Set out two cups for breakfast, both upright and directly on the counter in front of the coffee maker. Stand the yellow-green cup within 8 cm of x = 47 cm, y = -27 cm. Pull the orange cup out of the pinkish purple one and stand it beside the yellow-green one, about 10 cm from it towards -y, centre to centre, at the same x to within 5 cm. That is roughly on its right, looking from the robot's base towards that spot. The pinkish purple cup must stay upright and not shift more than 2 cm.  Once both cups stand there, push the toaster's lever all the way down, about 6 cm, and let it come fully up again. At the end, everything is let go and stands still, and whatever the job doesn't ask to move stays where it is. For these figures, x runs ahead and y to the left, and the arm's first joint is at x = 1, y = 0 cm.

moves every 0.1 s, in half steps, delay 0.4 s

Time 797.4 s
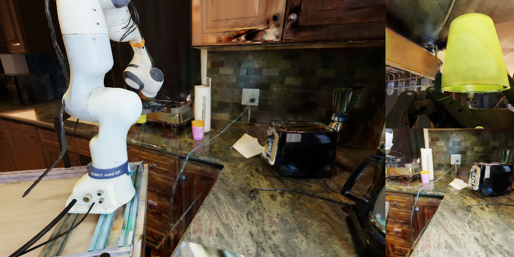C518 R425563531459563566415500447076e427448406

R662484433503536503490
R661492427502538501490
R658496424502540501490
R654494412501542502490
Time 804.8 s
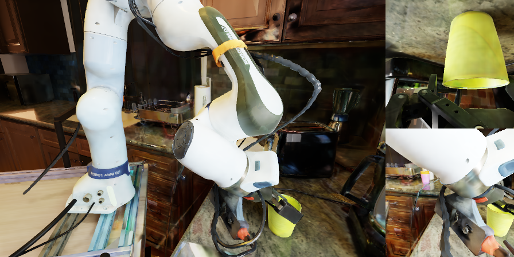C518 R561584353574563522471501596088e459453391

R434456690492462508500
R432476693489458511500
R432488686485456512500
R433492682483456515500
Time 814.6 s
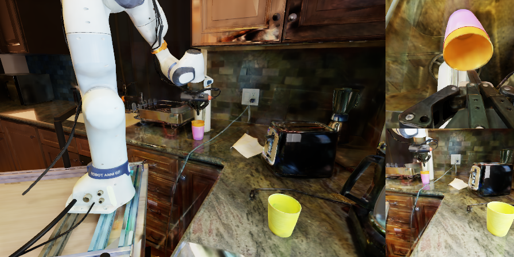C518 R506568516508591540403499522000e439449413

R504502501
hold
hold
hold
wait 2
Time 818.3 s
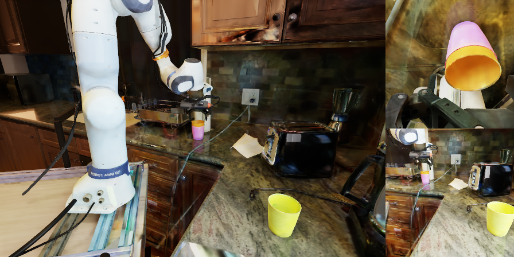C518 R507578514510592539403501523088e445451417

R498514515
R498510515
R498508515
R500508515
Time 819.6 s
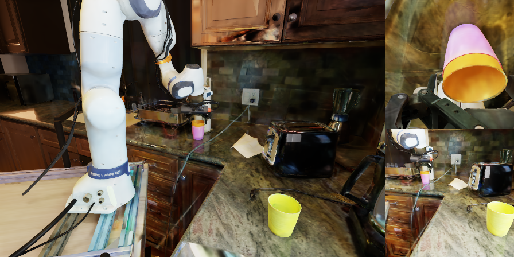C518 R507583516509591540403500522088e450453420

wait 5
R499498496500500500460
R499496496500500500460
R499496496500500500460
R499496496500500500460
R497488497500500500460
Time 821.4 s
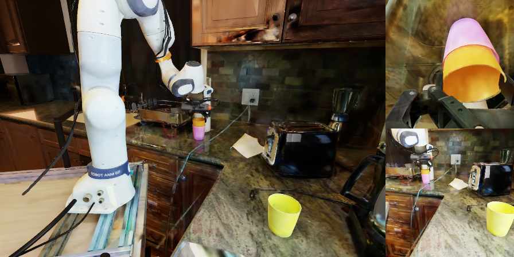C518 R508578517510591541402501522073e447452418

R488424485497504505490
R488430487497504505490
R490440486497504505490
R493462489497504505490
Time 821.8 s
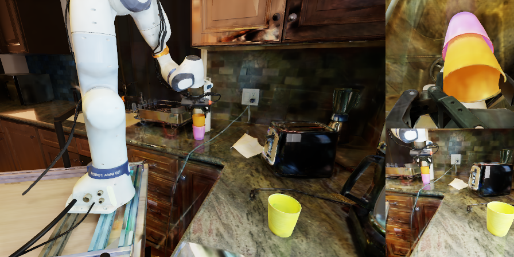C518 R507571516510591541402501521073e441450415

R495480491497504505490
R498492492495504505490
R498500494495504505490
R498500494495502505490
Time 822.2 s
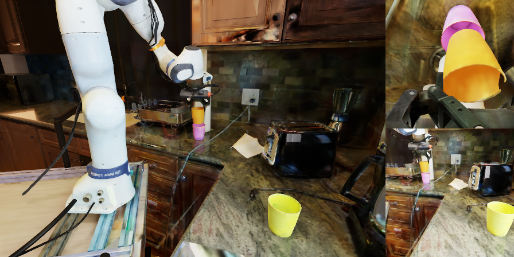C518 R506561515510590542402501521073e435448411

R499500496
R501498498
R502496499
hold
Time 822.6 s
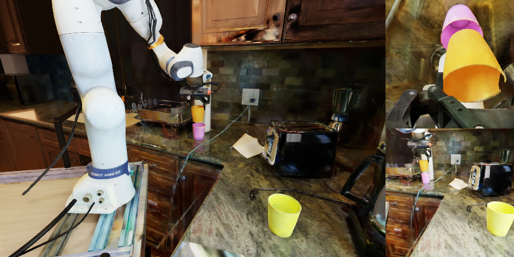C518 R506561515509591541402500522073e433448410

hold
hold
hold
hold
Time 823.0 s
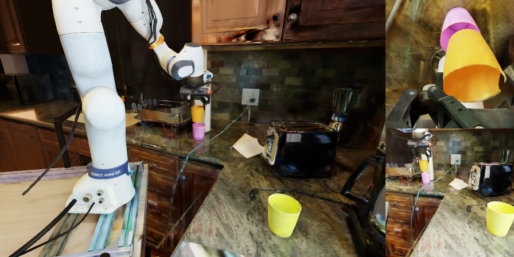C518 R506560514508591540403499523073e434448410

R511496480
R524494460
R549486420501508498490
R565480389501514498490
R572478360501522498490
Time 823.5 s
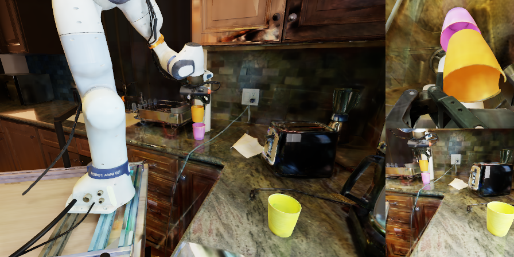C518 R506560514508592539403499523073e433448409

R571476348502528499490
R567476343504534499490
R563476342504536499490
R560478341503540497490
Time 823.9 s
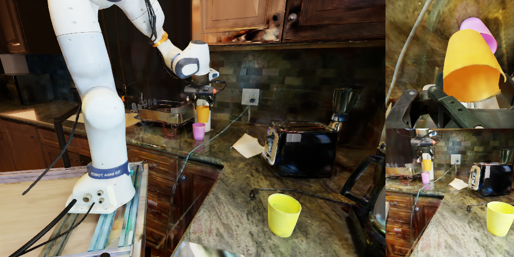C518 R516558501511592538405499530073e431448406

R558480341503542497490
R556484340502546499490
R554486340502548499490
R550490339500550500490
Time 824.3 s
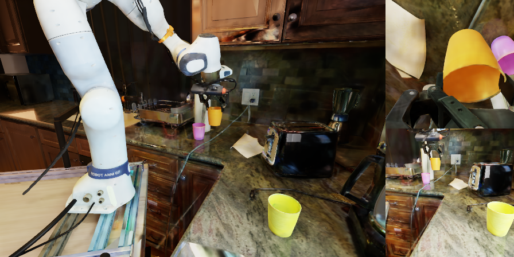C518 R530554477518592535412499548073e425447402

R547492338500552500490
R541496340500552500490
R538498341499552498490
R534500342499552498490
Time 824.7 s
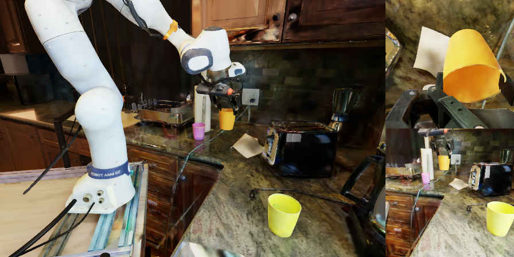C518 R540551453527591531426499568073e420448400

R531502340499552498490
R531502340499554496490
R531504340499554496490
R531504340497554497490e520498499
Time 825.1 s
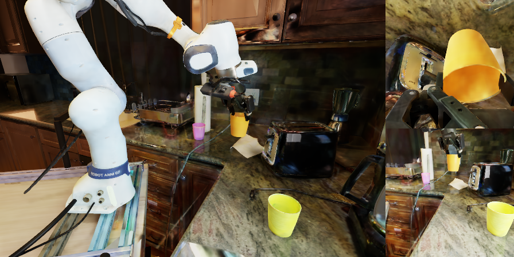C518 R547550431532592524445498583073e418448400

R533506338497552497490e530496496
R535508337499552496490
R540510336499552496490
R543510331499552496490
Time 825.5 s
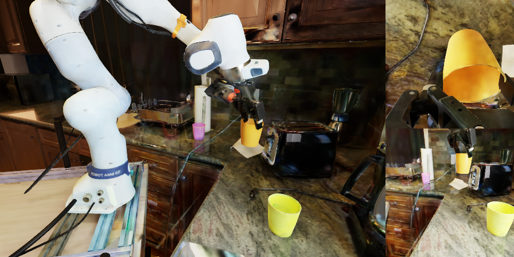C518 R551550403537592513473498596073e418448402

R547510330499552496490
R546510328499550496490
R546512326499548498490
R545512324499544498490
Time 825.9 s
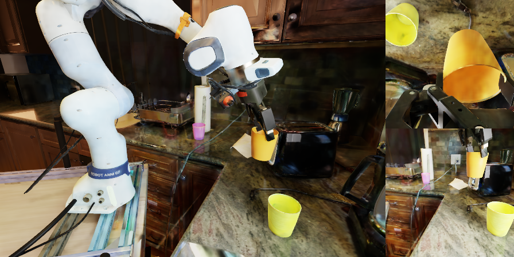C518 R553549381539592503496499600073e421448402

R547512323499542498490
R548516334499538496490
R547520344499534498490
R543546376499528498490
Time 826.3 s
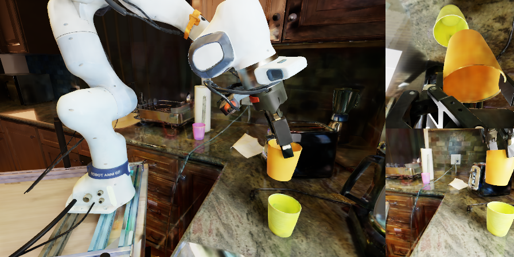C518 R556549352538592491526499597073e430447399

R540570404499522498490
R534598449499514496490
R527614484497508497490
R521622509
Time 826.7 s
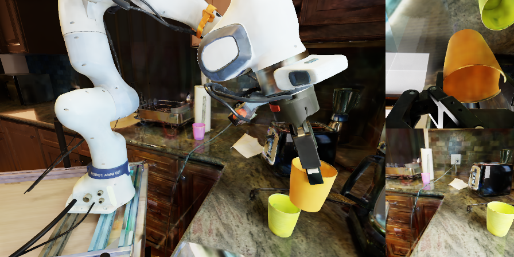C518 R559550328536592484544499590073e440448392

R513624525
R512618530
R512612528
R512590520
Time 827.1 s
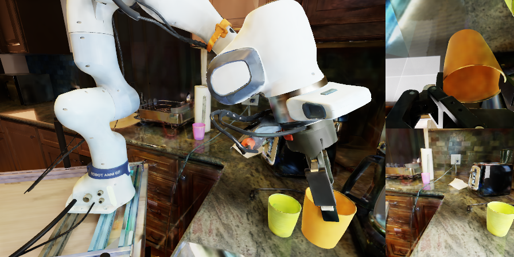C518 R561563321534592481550499587073e450451386

R509570512
R510554508
R510544508
R510532508
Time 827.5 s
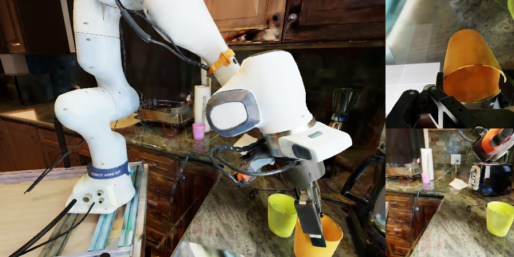C518 R561579324534592481550499587073e458454382

R510522508
R511516509
R511512509
R511510509
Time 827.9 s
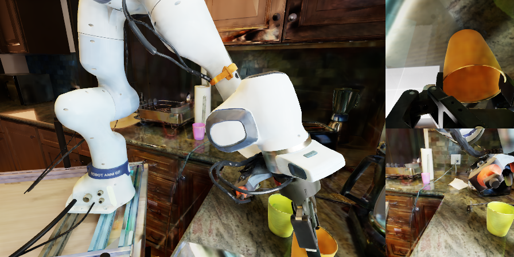C518 R561585324534592481550500587073e462456380

R506510509
R502510506
R499506502
R497504503
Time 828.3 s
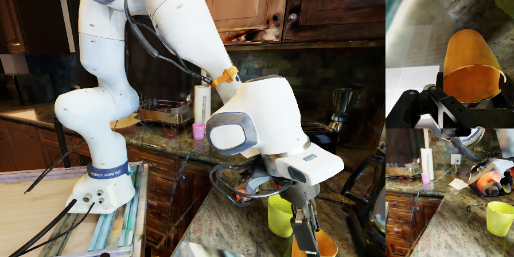C518 R562586325535592481550500587073e463456379

R497504503
R497502503
R496502501
R496502501
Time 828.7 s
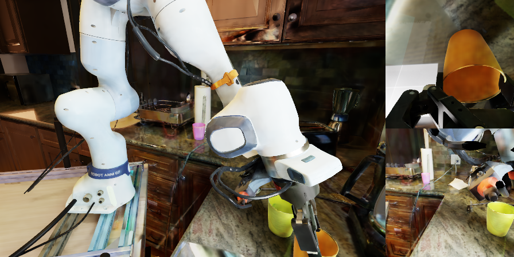C518 R562587325536591480549499587073e464457379

R496502501
R497502503
R497502503
R497502503
R496502501502500501515
R496502501502500501515
R497502503502500501515
R499500498500500500509
R504492493
R506490490
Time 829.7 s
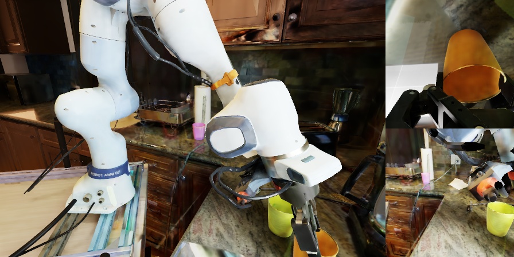C518 R562587325536591480550499587079e464457379

R506490490
R506490492
R505492495
R503496497
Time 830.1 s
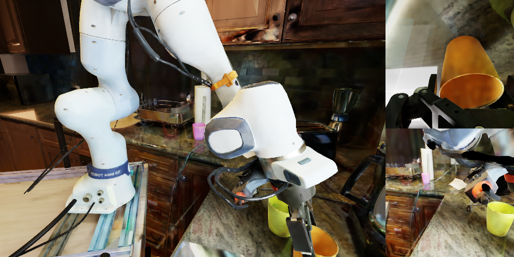C518 R561588326535592481550499587088e464457379

hold
R498474501
R494450502
R491406513501496502500
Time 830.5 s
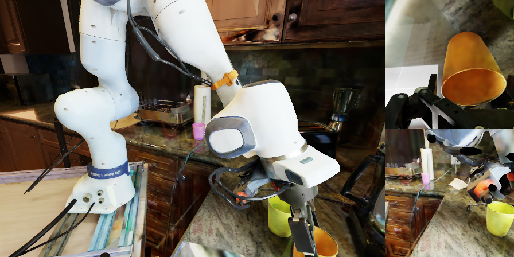C518 R562587325536591481550499586088e464457379

R483368523501492502500
R480358565500488500492
R477364608500484500492
R475408654500480500476
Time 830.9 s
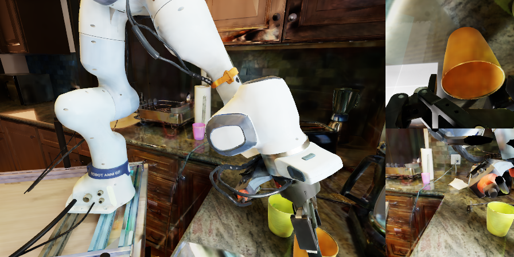C518 R563583325536591480550499587088e460455381

R473450682500478500482
R471482690499478498467
R471498690499478498476
R474500685499478498467
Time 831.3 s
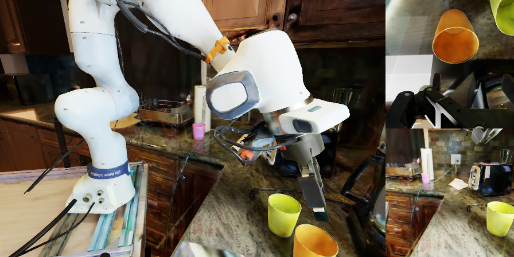C518 R564562335538591483543499590077e448450389

R478496680499478496476
R482494677498478494466
R484492676500478492476
R486492676500478492478
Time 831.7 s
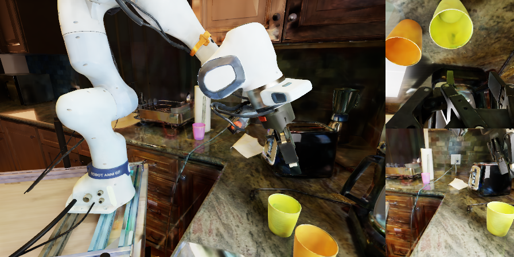C518 R562560364540591488529499596041e438448398

R486492678500480492487
R494492676500480492495
R502494676500482492500
R527496659500484494500
